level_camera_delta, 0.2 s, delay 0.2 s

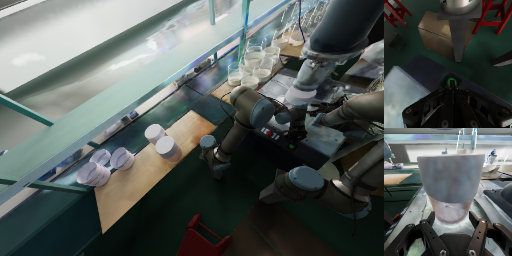R 696 858 661, -52 43 74, 81 0 58, 88. L 539 963 432, 2 91 -42, -92 18 34, 0. Camera 966, -20 79 58, 97 25 0

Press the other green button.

R500500500500500500500 L502510493500500500501
